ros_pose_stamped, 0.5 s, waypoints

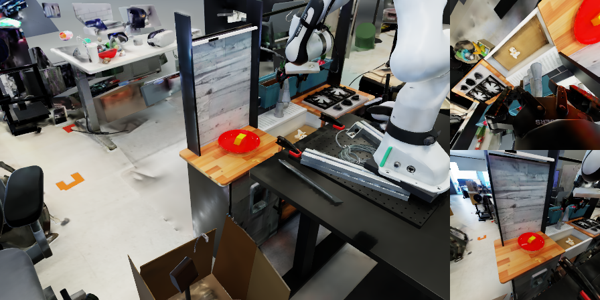R 598 -179 193, 24 -16 -96, 55 84 0, 68. Camera -324 948 832, 64 -52 -57, -64 -77 0
pose: {position: {x: 0.5978, y: -0.1789, z: 0.1933}, orientation: {x: 0.283, y: 0.948, z: -0.042, w: 0.139}}
gripper: {position: 0.0683}

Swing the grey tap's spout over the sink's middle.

pose: {position: {x: 0.6119, y: -0.1819, z: 0.1913}, orientation: {x: 0.294, y: 0.943, z: -0.045, w: 0.147}}
gripper: {position: 0.0282}
